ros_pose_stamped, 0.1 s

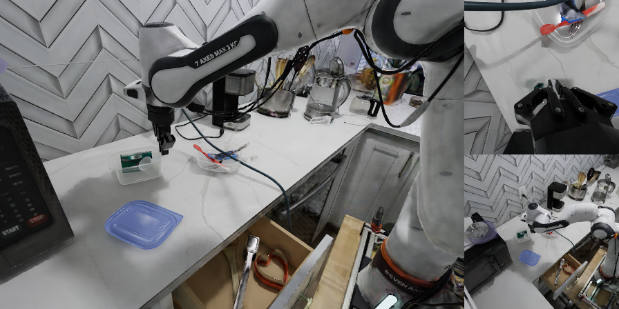R 667 141 88, 16 -6 -98, -93 32 -17, 16. Camera 155 508 446, 49 -70 -52, -80 -60 5
pose: {position: {x: 0.6674, y: 0.1408, z: 0.0879}, orientation: {x: -0.576, y: 0.813, z: -0.074, w: 0.048}}
gripper: {position: 0.0158}

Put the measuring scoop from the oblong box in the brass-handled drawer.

pose: {position: {x: 0.6658, y: 0.1405, z: 0.0890}, orientation: {x: -0.576, y: 0.813, z: -0.073, w: 0.053}}
gripper: {position: 0.0000}
